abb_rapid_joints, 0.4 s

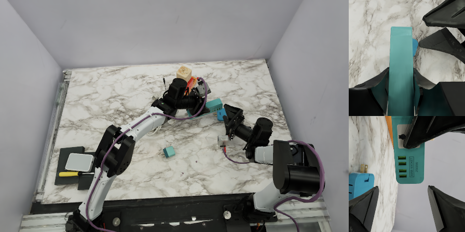R joints -10 100 25 56 -53 -105, 399 -257 100, 70 69 -19, 15 12 98, 79. L joints -39 140 112 4 38 6, 433 -181 103, 16 -93 -34, -96 -22 15, 31. Camera -3 -21 889, 45 -1 -89, -6 -100 -1
T_ROB_R: MoveAbsJ [-10.3,100.0,25.0,55.9,-53.4,-105.4], vmax, fine, tool0;
T_ROB_R: g_MoveTo 79.4;
T_ROB_L: MoveAbsJ [-39.2,140.2,111.9,4.0,38.0,6.0], vmax, fine, tool0;
T_ROB_L: g_MoveTo 30.9;

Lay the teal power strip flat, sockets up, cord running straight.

T_ROB_R: MoveAbsJ [-5.2,103.1,29.9,56.8,-46.3,-103.4], vmax, fine, tool0;
T_ROB_L: MoveAbsJ [-39.2,140.6,112.2,3.5,37.6,6.1], vmax, fine, tool0;
T_ROB_L: g_MoveTo 0.0;
